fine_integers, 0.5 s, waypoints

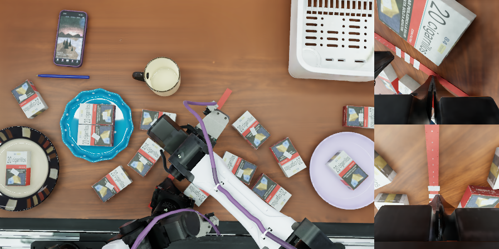R 256 -6 34, 12 -7 -99, -55 -84 -1, 0. L 185 45 15, 44 -29 -85, -83 24 -51, 0. Camera 278 -22 844, 8 2 -100, 0 -100 -2
25561,-611,3364,29719,-8919,2131,0,18481,4493,1509,-16624,23125,-7513,0

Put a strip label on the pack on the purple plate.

26426,427,4546,29967,-9227,2932,0,18313,4685,1320,-16775,23228,-7304,0
